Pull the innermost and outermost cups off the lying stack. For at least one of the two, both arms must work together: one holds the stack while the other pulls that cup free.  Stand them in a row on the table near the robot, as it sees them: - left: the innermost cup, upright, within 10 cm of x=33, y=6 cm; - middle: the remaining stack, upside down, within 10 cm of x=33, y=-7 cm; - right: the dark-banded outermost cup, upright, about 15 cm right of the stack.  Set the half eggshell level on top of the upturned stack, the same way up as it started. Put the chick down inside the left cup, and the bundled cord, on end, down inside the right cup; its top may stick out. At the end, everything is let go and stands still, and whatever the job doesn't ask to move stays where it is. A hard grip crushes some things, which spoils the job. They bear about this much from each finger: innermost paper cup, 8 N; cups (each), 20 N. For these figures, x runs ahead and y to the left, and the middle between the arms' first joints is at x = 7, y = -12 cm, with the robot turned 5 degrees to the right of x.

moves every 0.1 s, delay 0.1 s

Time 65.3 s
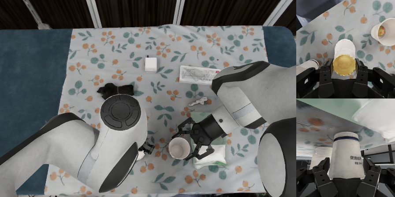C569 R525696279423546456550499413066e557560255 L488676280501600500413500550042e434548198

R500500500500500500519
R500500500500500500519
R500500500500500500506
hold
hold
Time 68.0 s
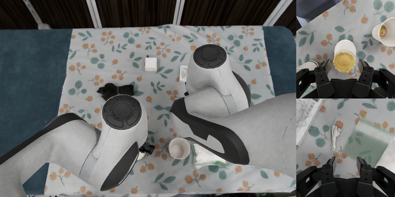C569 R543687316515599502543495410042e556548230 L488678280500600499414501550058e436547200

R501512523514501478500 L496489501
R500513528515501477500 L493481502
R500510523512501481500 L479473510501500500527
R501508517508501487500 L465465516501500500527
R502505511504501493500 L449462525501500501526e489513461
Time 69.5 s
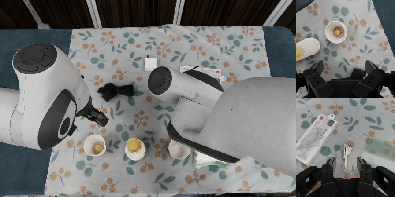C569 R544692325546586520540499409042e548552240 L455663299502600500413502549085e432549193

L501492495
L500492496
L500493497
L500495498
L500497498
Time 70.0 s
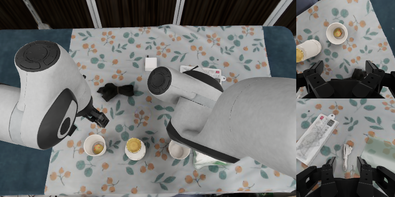C569 R544692325546586520540499409042e547552240 L456661298500600499414501551085e431549193

hold
L499502499
L499503499
L499503499
L500503499
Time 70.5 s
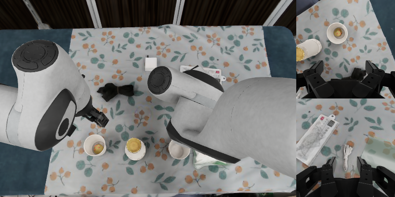C569 R544691325546586520540500409042e548552239 L456660298500600500413500550085e430550191

R500501498 L500503499
R500501498 L500503500
R500501498 L500502500
R500501498
hold
hold
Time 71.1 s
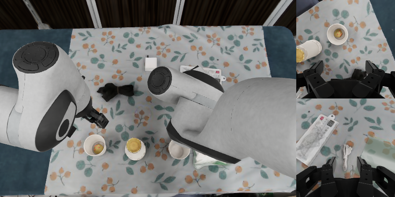C569 R544691325546586520540500409042e548552239 L456661297500600499413501550085e430550191

hold
hold
hold
hold
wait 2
R500506501500500501488
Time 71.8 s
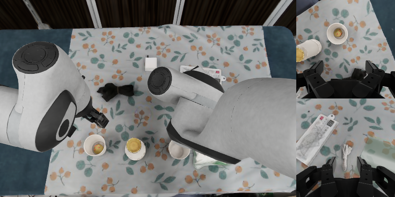C569 R544691325546586520540500409042e548552239 L456661297500600500413500550085e430550191

R500511501500501501488
R500523503500502501488
R501534506
R503541508
R506545510500502500500
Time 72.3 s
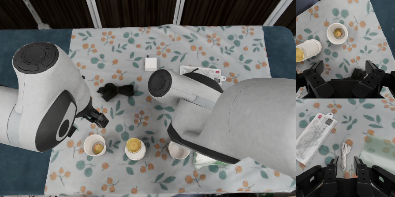C569 R544693324546586520540500408030e547553240 L456661297500600500413500550085e430550191

R507540512
R506534515
R503526516
R501519516
R500514514
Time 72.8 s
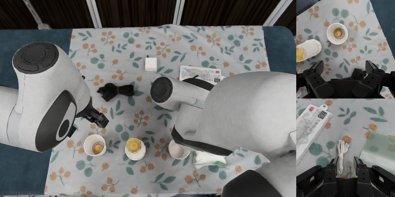C569 R547704323547586519538499408030e543557247 L456661297500600500413500550085e430550191

R500512513
R500511513
R500511512
R500511512
R501510511
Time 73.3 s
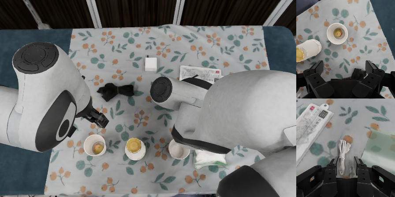C569 R547705324547586519538500408030e542558249 L456661297500600500413500550085e430550191

R501508508
R501505505
R500502501500500500470
R499499499500500500470
R499499498499500501470
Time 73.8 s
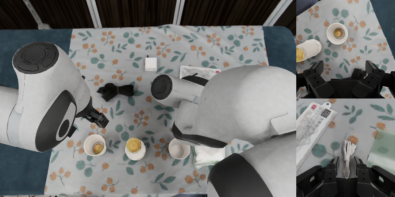C569 R547707327547586519538500408022e541560251 L456661297500600500413500550085e430550191

R499497497499500501485
R499497497499500501488
R499497497499500501488
R499497497499500501488
R499497497
R499497497
R499497497
R499497497
R499497496
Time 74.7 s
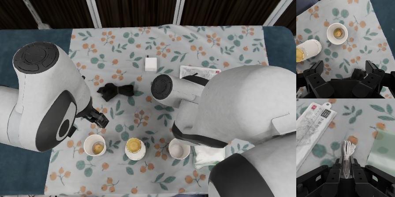C569 R547707327547586519538500407012e541560251 L456661297500600499413501550085e430550191

R499497496
R499497496
R499498496
R500498496
R500499496
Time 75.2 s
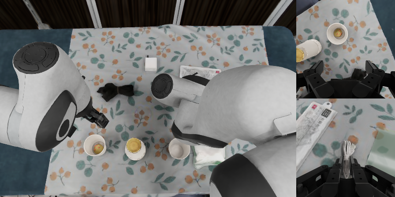C569 R547707327546587519538500408012e542560251 L456661297500600499413501550085e430550191

R501499497
R500499498
hold
hold
hold
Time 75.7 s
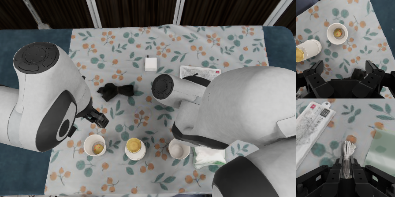C569 R547707326546587518538500408012e542559250 L456661297500600499413500550085e430550191

hold
R500496500
R500493500
R499480498497499501490
R499469495494497504490
R497456489487494509490
R499459489488494510490
R500454485484491513490
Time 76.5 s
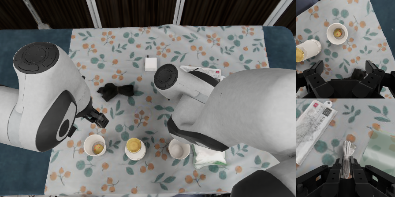C569 R544699325540591512541494409012e546556246 L456661297500600499413500550085e430550191

R501465486487493510490
R498463481483490514490
R496471483486491512490
R493463479481488518490
R495471484485491514490
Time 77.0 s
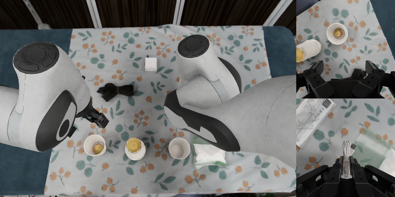C569 R543685319521598496554485417012e555549234 L456661297500600499413500550085e430550191

R490467475482488520490
R485464468479485525490
R478464455476482533490
R476465449476482536490
R476472445479483539490
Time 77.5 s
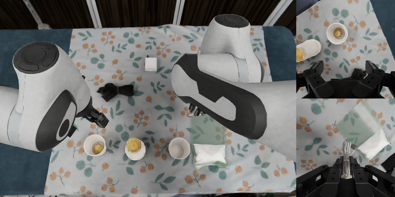C569 R536672304491595469574486434012e559546226 L456661298500600500413500550085e430550191

R478479443481484539490
R481490448485488533490
R484499451488491526490
R489506461492495515490
R492510470495498507490
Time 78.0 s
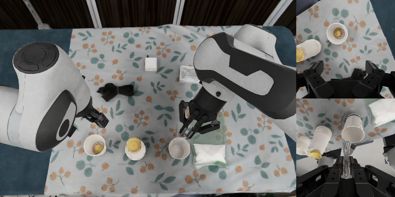C569 R527665286460575447586510449012e562546223 L456661298500600500413500550085e430550191

R496513482498500502490
R498514489
R499519496
R500525500
R500533501
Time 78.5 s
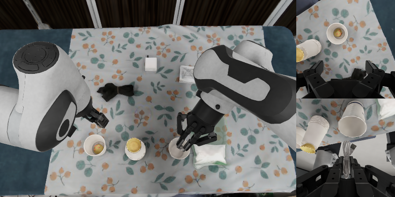C569 R524669277455569443586515451012e561546223 L456661298500600500413500550085e430550191

R501540502
R501543503
R501543503498500497490
R501538504498500497490
R501533504498500497490
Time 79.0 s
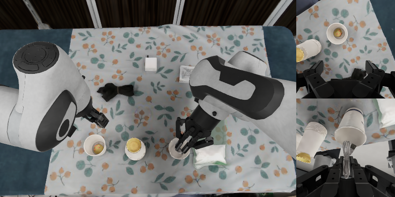C569 R524678276454570445585516450012e560547228 L456661298500600500413500550085e430550191

R500528505
R500525506
R500521506
R500520507
R500517507
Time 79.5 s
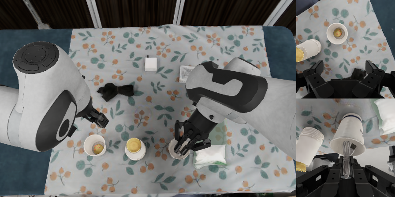C569 R524684276454569444585516450012e558549234 L456661298500600500413500550085e430550191

R501515507
R501513507
R501512507
R500512507
R500512507
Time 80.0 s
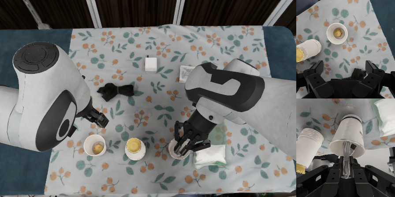C569 R524686276454569444585516450012e558549235 L456661298500600500413500550085e430550191

R500510507
R499508505
R499505504
R500501502
hold
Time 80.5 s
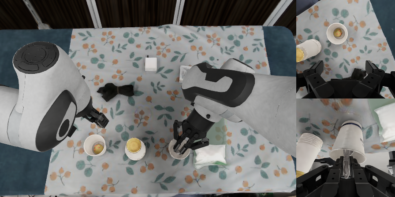C569 R524689277456570443586514451012e556551238 L456661298500600500413500550085e430550191

R501497500
R501496499
R501496499
R501496499
R501496499
R501496499
R501496499
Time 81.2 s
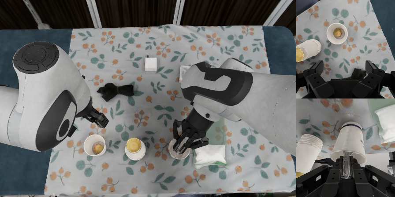C569 R524689278456570443586513450012e556551239 L456661298500600500413500550085e430550191

R501497498
R500497497
R500498497
R500499496
R501500495
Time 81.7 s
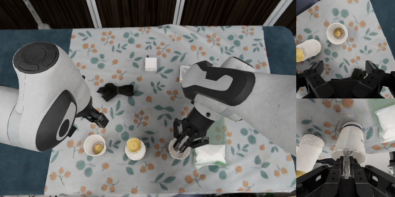C569 R524688279456570444585514450012e556551238 L456661298500600500413500550085e430550191

R501500496
R501500497
hold
hold
hold
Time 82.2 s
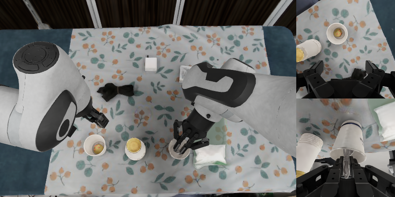C569 R524688277456570444585513450012e556550238 L456661298500600499413500550085e430550191

hold
R500501500
R500502500
R500503500
R500504500
R500505500
R500505500
R500505501
R500504501
R500504501500499500514
R500504501500499500507
R500504501500499500507
R500504501
R500504501
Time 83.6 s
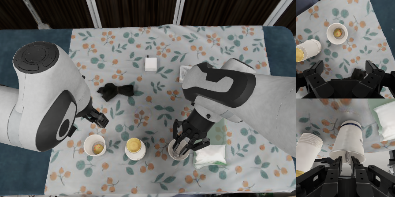C569 R524688277456570444585513450019e556550238 L456661298500600499413500550085e430550191

R500504501
R500504502
R500503502
R500502503
R500501504
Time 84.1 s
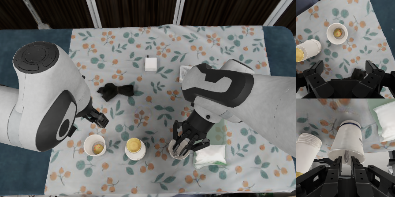C569 R524689277456570443586513450019e556551239 L456661298500600499413500550085e430550191

R499500504
R499499503
R500497502
R500496500
R501487499
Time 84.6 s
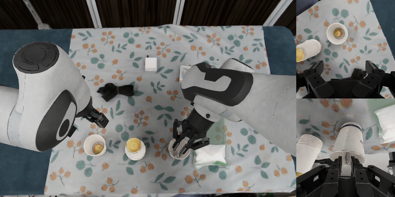C569 R524689278456570443586514451019e556551239 L456661298500600499413500550085e430550191

R501478499
R510467503
R520457507
R537452515
R551449522500503499500
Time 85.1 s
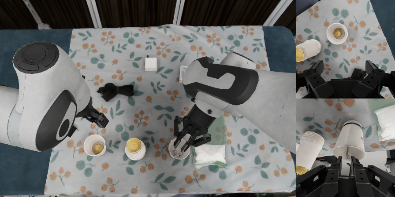C569 R525686280457570443587514453019e557550238 L456661298500600499413500550085e430550191

R558452525499504500540
R559455526499504500540
R547464519498503500540
R535472512498501500540
R520482503498500500539
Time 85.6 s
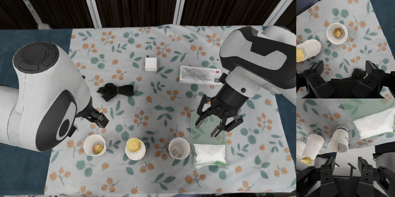C569 R545670291456571445585515450052e563549234 L456661298500600499413500550085e430550191

R511489497498499500526
R506493494498499500513
R506495493
R505495493
R505495493
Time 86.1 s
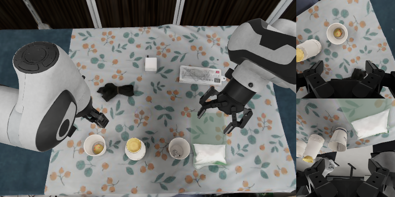C569 R547668293456571445585515450085e563549234 L456661298500600499413500550085e430550191

R505495495
R504496497
R503496499
R502497500
R501497500
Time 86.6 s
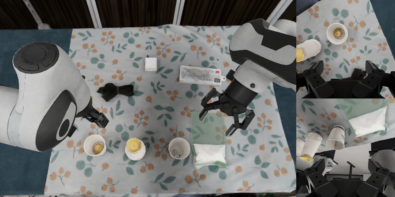C569 R548667291456570443586513450085e564549234 L456661298500600499413500550085e430550191

R500498500
R499498499
R499498499
R499499499
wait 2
R499501498
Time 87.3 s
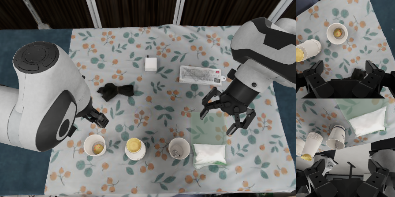C569 R549666291456570444586514450085e564549234 L456661298500600499413500550085e430550191

R499501498
R499501498
R499501498
R499501498
R499501498
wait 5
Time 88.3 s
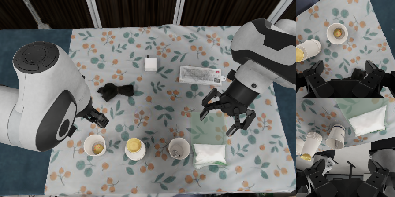C569 R549667291456570443586514450085e564549233 L456661298500600499413500550085e430550191

hold
hold
hold
hold
hold
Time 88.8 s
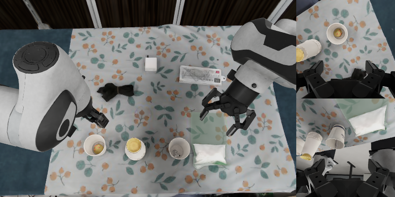C569 R549666291456570444586514450085e564548233 L456661298500600499413500550085e430550191

done
